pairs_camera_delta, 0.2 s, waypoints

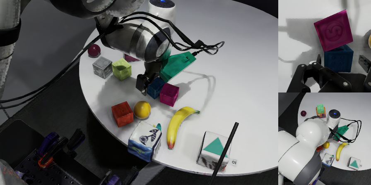R 50 -15 961, -3 65 76, -72 51 -47, 88. Camera 754, 0 -64 -77

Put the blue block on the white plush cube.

position x=+7 y=-2 z=+6 rotation rx=+0.7 ry=+0.8 rz=-0.6 grip=-1
